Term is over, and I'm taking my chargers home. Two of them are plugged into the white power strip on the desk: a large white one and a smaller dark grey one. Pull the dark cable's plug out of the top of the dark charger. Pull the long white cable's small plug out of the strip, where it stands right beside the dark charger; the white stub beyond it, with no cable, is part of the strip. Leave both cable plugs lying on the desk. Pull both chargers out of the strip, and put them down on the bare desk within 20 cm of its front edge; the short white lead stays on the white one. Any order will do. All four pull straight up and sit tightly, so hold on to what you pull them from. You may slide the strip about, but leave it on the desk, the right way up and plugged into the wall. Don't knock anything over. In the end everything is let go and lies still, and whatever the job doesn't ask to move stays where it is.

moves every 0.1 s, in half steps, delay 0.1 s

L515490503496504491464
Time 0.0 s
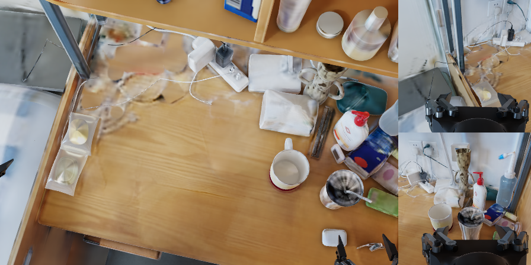C574 R583782275496558581600500506090e561714126 L392782317547560565581500441089e388758192

L528480504494508481464
L544474512492510473475e450476522
L555474516488512468492e442470526
L560488519488512474500
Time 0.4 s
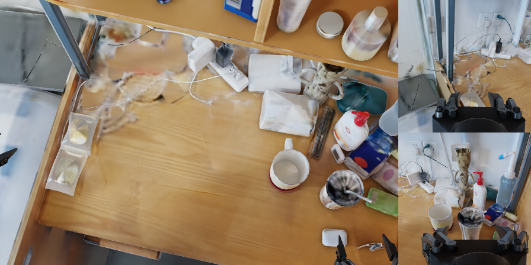C574 R583782275496558581600500506090e561714126 L399777319560554559576485437055e383757196

L562494527491510479500
L564492528494510481500e467488534
L563498531495508487500e462480531
L561514531495506495500
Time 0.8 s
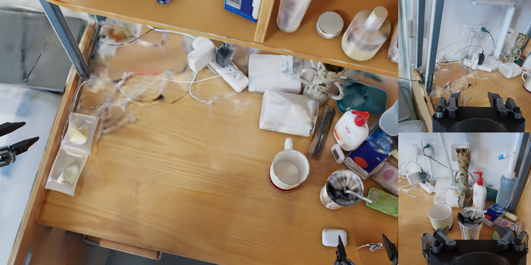C574 R583782275496558581600500506090e561714126 L412774325572547551568470433054e376755204

L565512532497506495500
L542504523499504496500e481492525
L538508524e476486522
L548520530499502504500
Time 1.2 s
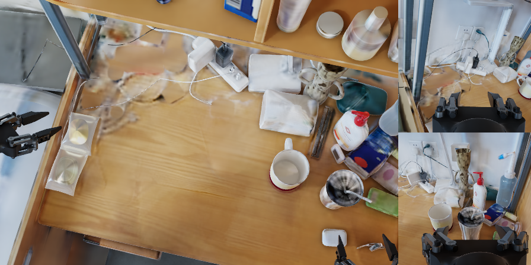C574 R583782275496558581600500506090e561714126 L423776331574546549565467432054e373755210

L562520535
L542510523500504502500
L540514523501504504500e476482530
L547522536502500508500e470480540
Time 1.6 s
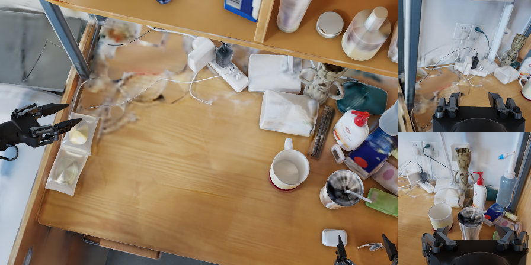C574 R583782275496558581600500506090e561714126 L432779337574547548565469431054e372756217

L558526536502502508500
L542516521
L536516524501502506500e486488536
L545524535502500508500e482486547
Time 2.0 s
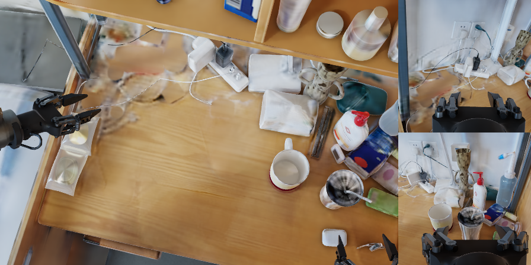C574 R583782275496558581600500506090e561714126 L441783344572550548566472430054e369754224

L558526536504502509500
L538518522
L538516524501502504500e493492543
L545524535502500508500e495490557
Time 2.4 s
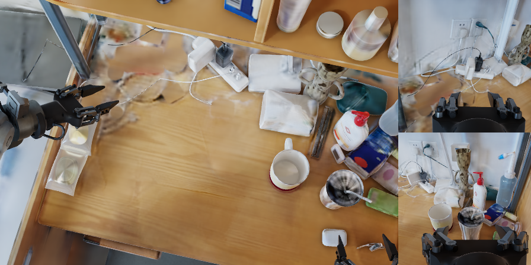C574 R583782275496558581600500506090e561714126 L450787350570552549567477429054e369754233

L554528539502502510500
L538518524
L539516526501500504500
L545524535502500508500e509496555
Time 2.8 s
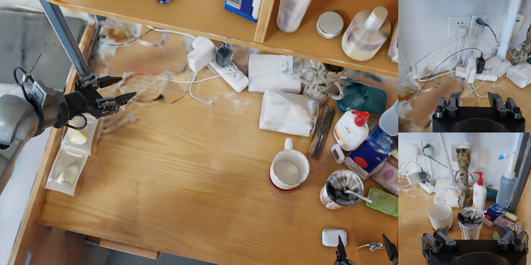C574 R583782275496558581600500506090e561714126 L459791357567555549567482428054e370754243

L558526538502500508500e511494565
L533520525502500508500
L538518524501502506500
L547524534502500508500e524504552
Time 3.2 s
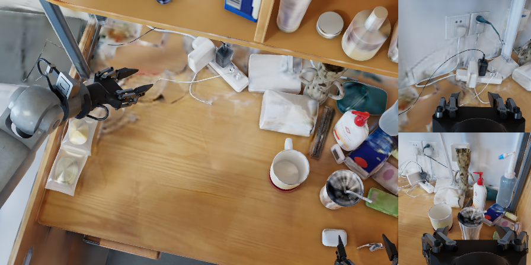C574 R583782275496558581600500506090e561714126 L467795363564557551568487428054e373755253

L559524540504500507500e531502561
L536518524
L538520524501502504500
L543524535502500508500
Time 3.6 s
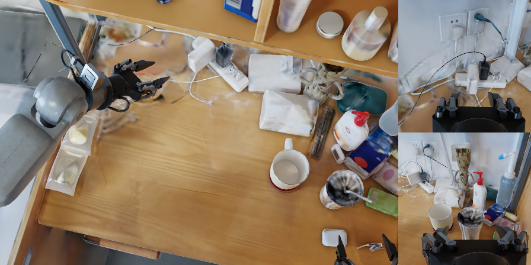C574 R583782275496558581600500506090e561714126 L476799370562559552568491428054e379756263

L549522534502500508500e533496554
L537518526e517486547
L526516523501502506500
L523516519
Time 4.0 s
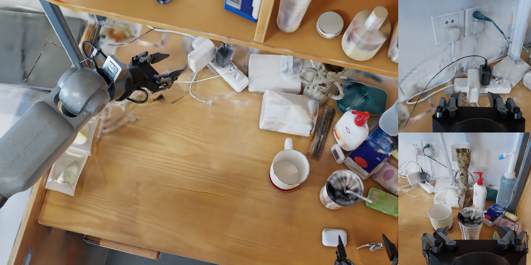C574 R583782275496558581600500506090e561714126 L485802376560561552569495427054e384756271

L524512515501500504500
L517512512e504484528
L514508509e496478528
L506508509
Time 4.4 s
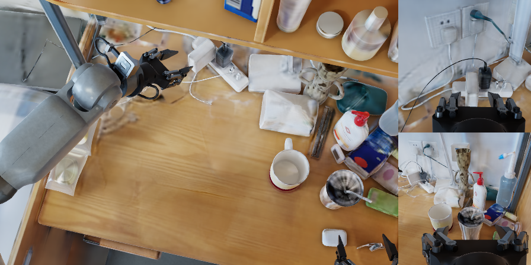C574 R583782275496558581600500506090e561714126 L489804379559562552568497427054e388755276

L506506507501500504500
L508506506
L509504504e497480521
L507506504e493476524
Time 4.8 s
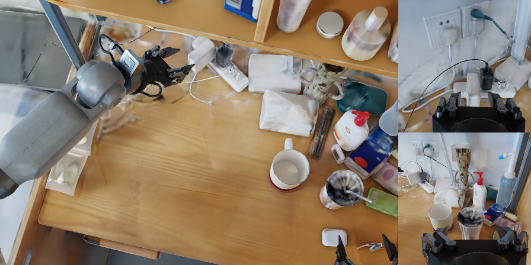C574 R583782275496558581600500506090e561714126 L491805380558562553569498427054e388753278

L503506505
L501506504
hold
hold
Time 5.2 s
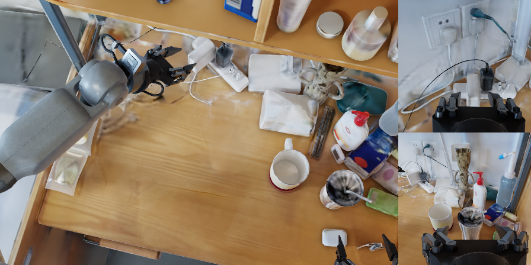C574 R583782275496558581600500506090e561714126 L491806381557563553569499427054e388751281

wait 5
L513520511497500505500
L526540523492500510500
L531546526490500511500
L521540528494500508500e539484542
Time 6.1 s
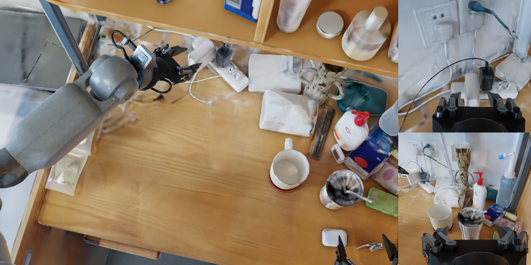C574 R583782275496558581600500506090e561714126 L496811384555567550568499427054e393751285

L513536522496500507500e528478539
L501520514497498507500
L506516509
L509518510
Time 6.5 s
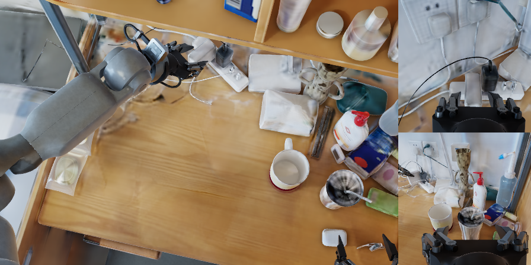C574 R583782275496558581600500506090e561714126 L499816387552570549569499427054e399748291

L511518510e511484520
L506512507e503478522
L498508509
L496510509
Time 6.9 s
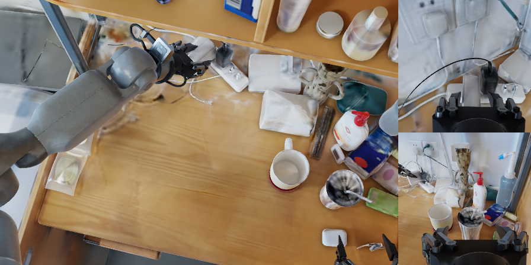C574 R583782275496558581600500506090e561714126 L501819389552570549569499427054e401747294

L501510506
L507508504
L505508505e504482516
L503506505e502478518
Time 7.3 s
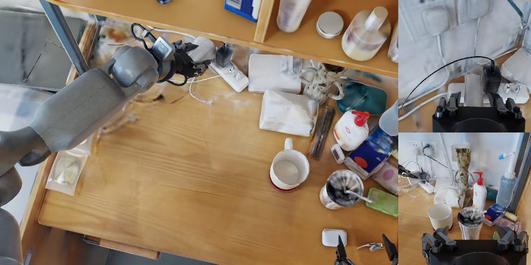C574 R583782275496558581600500506090e561714126 L502820390552570549569499427054e403746295

L497506505
L493506504
L494502501
L498500500498500500460
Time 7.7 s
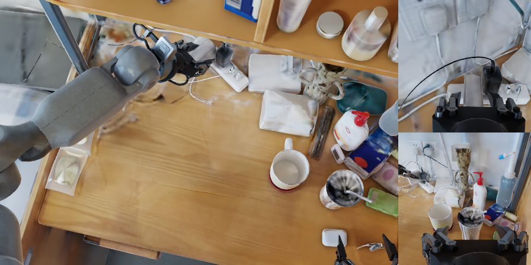C574 R583782275496558581600500506090e561714126 L502821390552570549569499427054e403744297

L498500500498500500460
L498500500500500500460
L500502498500500500468
L500502500500500500468
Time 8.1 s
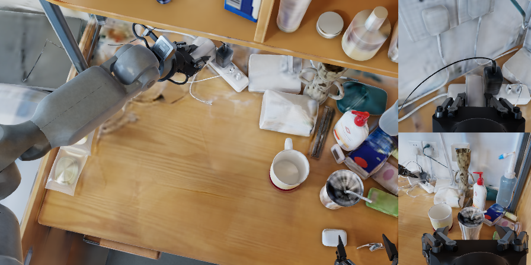C574 R583782275496558581600500506090e561714126 L502821391552570548569499427032e403744297

L500502500500500500468
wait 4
L480500484500502500490
L460500470500504500490
L444500462500504500490
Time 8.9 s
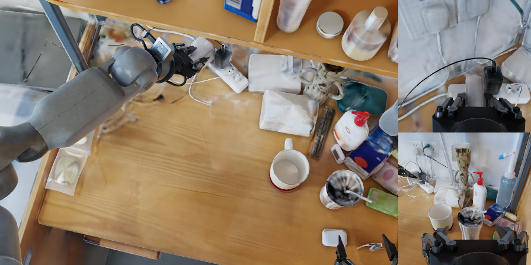C574 R583782275496558581600500506090e561714126 L500821389553570548568499427032e400743296

L441500458500506500490
L442500456498506500490e435474478
L442500456499506502490e439470477
L442500456
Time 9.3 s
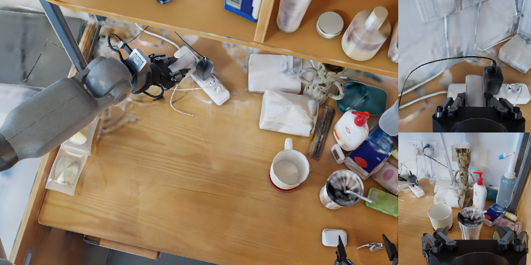C574 R583782275496558581600500506090e561714126 L488821381554570546565499424032e388740291

L442502456500504500490
L467502473
L470502476500504500490
L467500473
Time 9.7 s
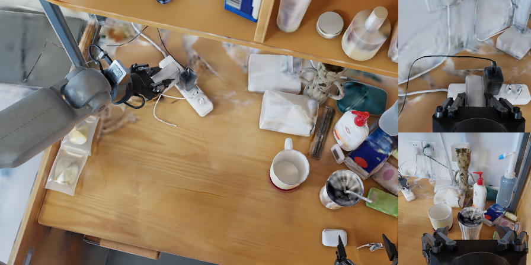C574 R583782275496558581600500506090e561714126 L479821374556570545563499423032e378736286

L461500474499502502490
L477502483e480480494
L482502486500502500490
L480502484
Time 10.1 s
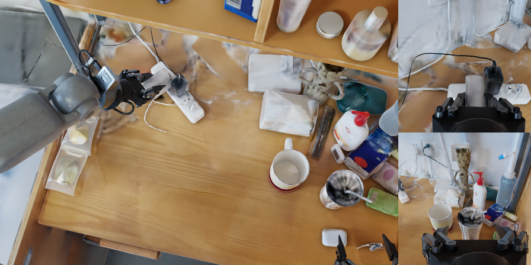C574 R583782275496558581600500506090e561714126 L474821371556570544562499422032e374734283

L478502487
L483502488499502502490
L485502489
L488502491
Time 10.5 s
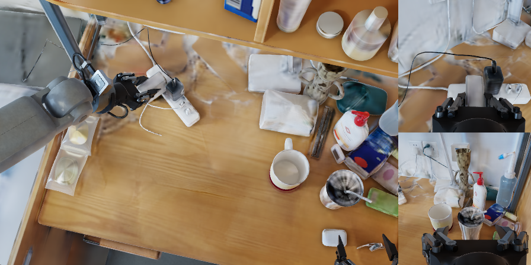C574 R583782275496558581600500506090e561714126 L471821368557570543561499421032e371732282

L488502493
L488502493
L488502493
L488502493
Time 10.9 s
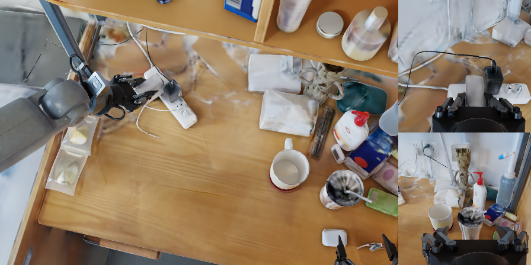C574 R583782275496558581600500506090e561714126 L469821367557570543561499421032e370731281

L491502496
L495502497
L495502497
L496502499
L496502499
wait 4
R503500497e506494501
R511502493497496495500e521478501
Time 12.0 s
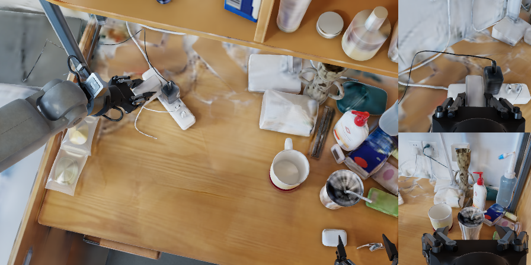C574 R583782275495558581600500506090e561713126 L468821367557570543561499421032e369731281

R522504489491492488500e545456506
R530502487488486484500e567434513
R529500491486480483500e586414525
R523502501485476481500e601404544
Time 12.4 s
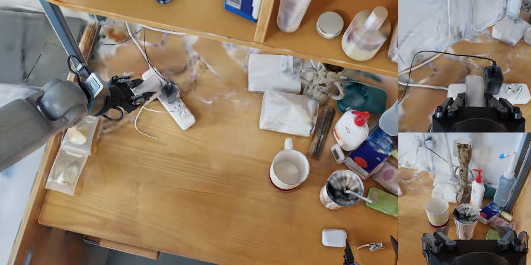C574 R587781273495563578599493512090e570704129 L468821367556570543561499421032e369731281

R506502517486470483500e613402564
R481504535487464487500e621406587
R455508554492460492500e624420611
R418514564494458499500e621442630
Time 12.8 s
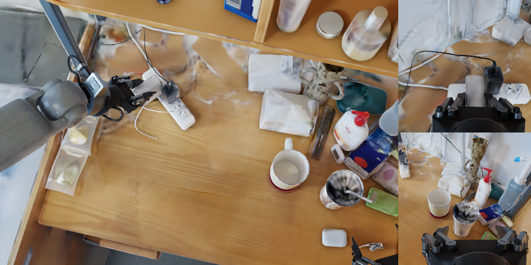C574 R588780278487569571593484533090e591686142 L468821367556570543561499421032e369731281

R385522570496458507500e612470644
R351524574500458516500e601502653
R327524567502462526500e587532652
R312520558502468534500e568562642
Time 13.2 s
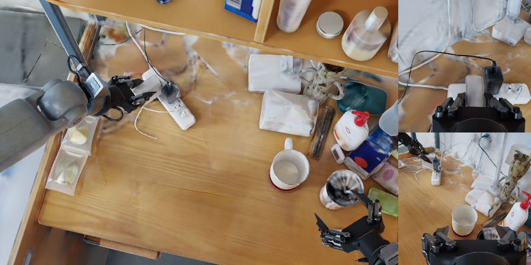C574 R565783293464567565582489557090e612682168 L468821367556571543561499421032e369730281

R308512547503476540500e550586626
R316498541504482544500e531602606
R333488533502488545500e516606585
R357478531502496543500e502606561
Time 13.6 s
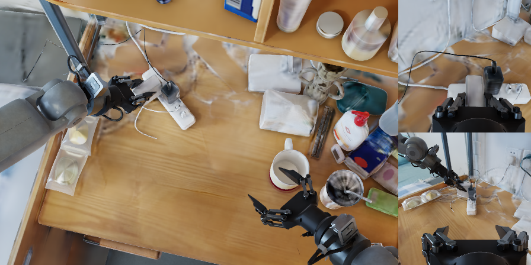C574 R529783304438551560573509568090e621697191 L468821367556571543561499421032e369730281

R382478521501500539500e491600539
R411482515499502533500e487584524
R442484514498504525500e487562513
R467492508499504515500e491538506
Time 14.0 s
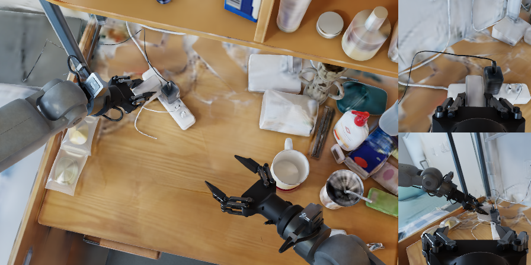C574 R509778309428534560569526568090e620714199 L468821367556571543561499421032e369730281

R486496503499502506500e497518503
R496502501
hold
hold
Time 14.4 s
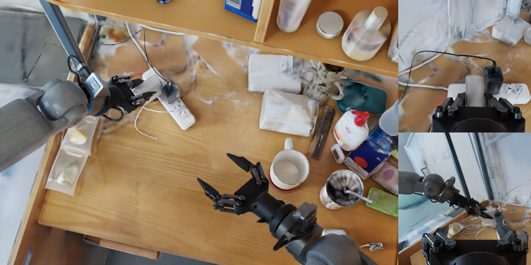C574 R506777309427531561568529567090e619718200 L468821367556571543561499421032e369730281

hold
hold
R493514506511500502473
R486528509521500501473
R476552510527498502481
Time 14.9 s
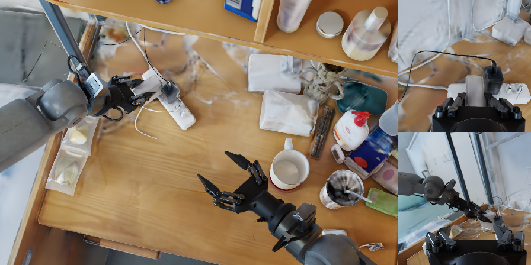C574 R505778311427527563568525569074e618721201 L468821367556571543561499421032e369730281

R470558513532498505495
R468564514532498505500
R466566514532500505500
R470560532520502497500
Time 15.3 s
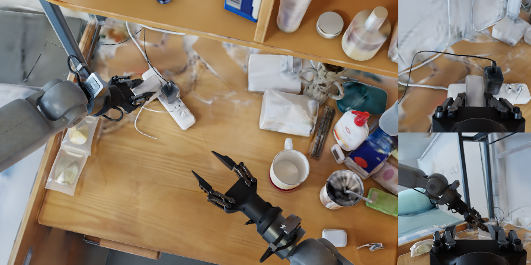C574 R500787314426509566567508574063e612736204 L468821367556571543561499421032e369730281

R470558546506502490500
R473536551504502489500
R477526559492502483500
R479522567481504480500
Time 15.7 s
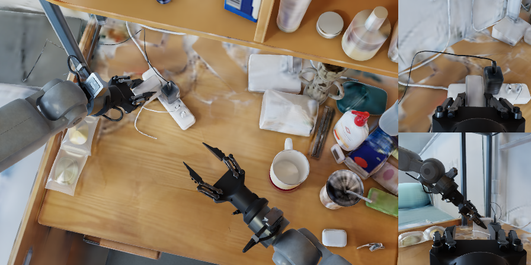C574 R496800322427512568568500573063e605747210 L468821367556571543561499421032e369730281

R485496551489502488500
R483492549489502488500
R485514559479504480500
R483492549489502488500
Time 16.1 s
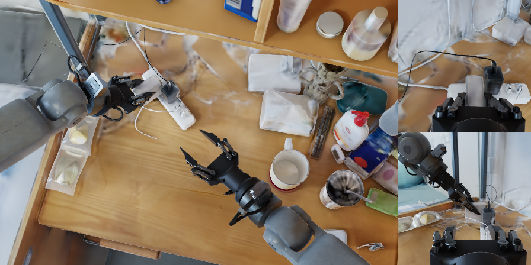C574 R494806333432532566570501571063e603749218 L468821367556571543561499421032e369730281

R480488554491502488500
R483516559479504480500
R481496552489502488500
R483492549492502492500
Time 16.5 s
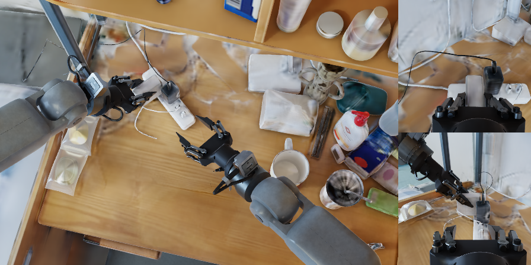C574 R491808343438548563572501569063e599751228 L468821367556571543561499421032e369730281

R490512543487504487500
R486500546489504488500
R486494536492502492500
R491498531494502493500
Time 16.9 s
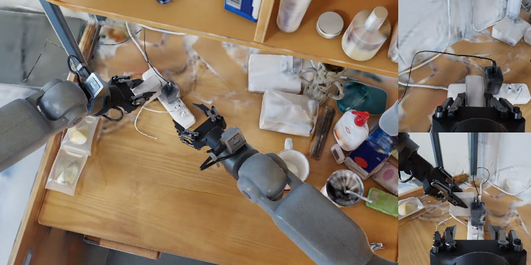C574 R489810350444558559574502568063e594752238 L468821367556571543561499421032e369730281

R492500527494502493500
R493500522497500495500e496478544
R492496520497500497500e502470543
R500502518496500493500
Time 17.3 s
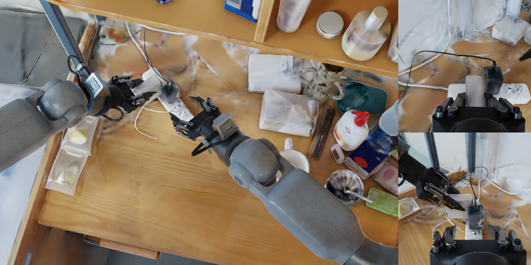C574 R488811354447563557574502567063e591751245 L468821367556571543561499421032e369730281

R498500517497500495500
R495500514497500497500
R497502513497500495500e500472535
R498500509e503472530
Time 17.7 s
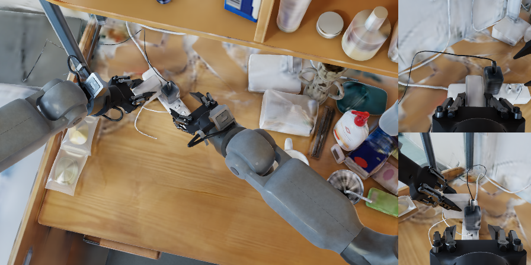C574 R488812357450567555575502566063e590748249 L468821367556571543561499421032e369730281

R500496508
hold
hold
hold
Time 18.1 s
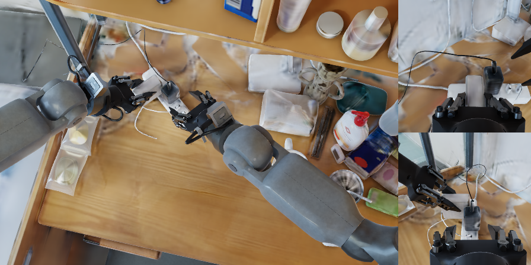C574 R487812357451568555575501567063e589746253 L468821367556571543561499421032e369730281

hold
R491516514
R482528527
R481528523
R480522519e484486530
R483520516e489480531
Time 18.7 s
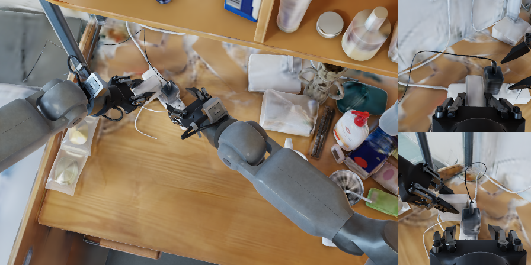C574 R485816362451567555575501566063e586746256 L468821367556571543561499421032e369730281

R490516517
R493510512
R492510508
R493510506
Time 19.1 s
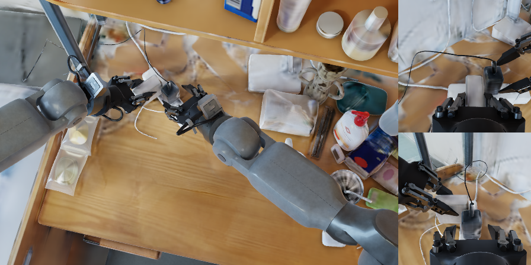C574 R483819364451568555575501566063e583744261 L468821367556571543561499421032e369730281

R493510506e496486517
R491510506e496484519
R494508510
R496504507
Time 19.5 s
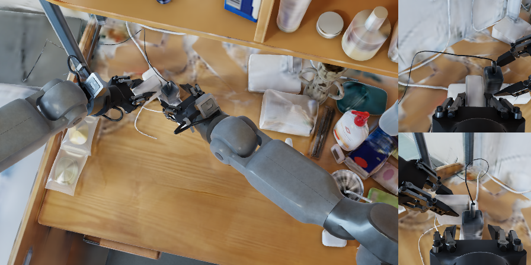C574 R481821366451568555575501566063e582743263 L468821367556571543561499421032e369730281

R497502503
hold
R500500500500498502460
R500500500500498502460
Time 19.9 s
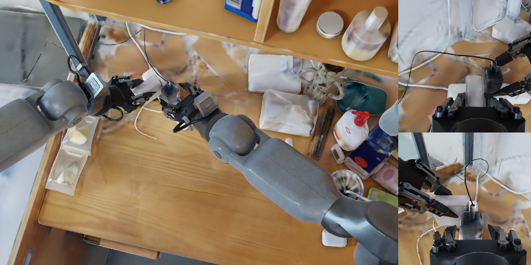C574 R480822366450567555575501567057e581743264 L468821367556571543561499421032e369730281

R504502501500500498460
R501502498500500500464
R501502498500500500464
R501502498500500500464
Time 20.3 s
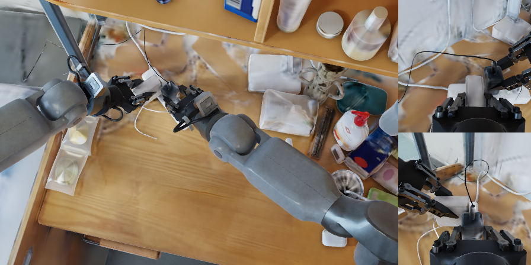C574 R480822367450567555574501567038e581743264 L468821367556571543561499421032e369730281

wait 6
R500506500
R500512500
R500510500 L500482500
R500510498 L500466500
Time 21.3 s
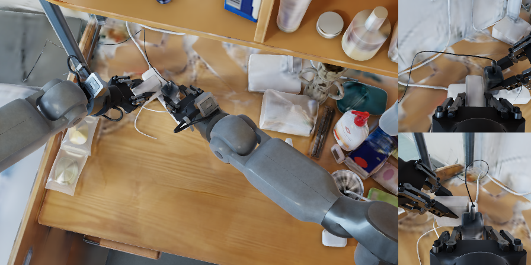C574 R480822367450567555574501567038e581743264 L468821366556571543561499421032e369730280

R504510499 L504450501501502498490
R514510505e502488508 L512434506503504495490
R523512509e504484509 L499434488509510496490
R523510511 L483442469514516499490
